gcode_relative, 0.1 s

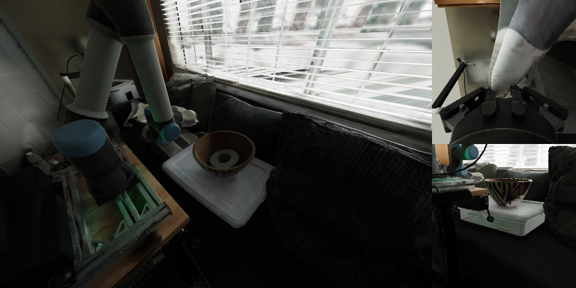R 204 360 492, -20 98 2, 0 2 -100, 25. Camera 40 -546 905, 53 59 -61, 72 -70 -6

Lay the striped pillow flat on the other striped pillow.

G91 G1 X0.3 Y0.4 Z0.4 A0.0 B0.0 C0.0 S0.4
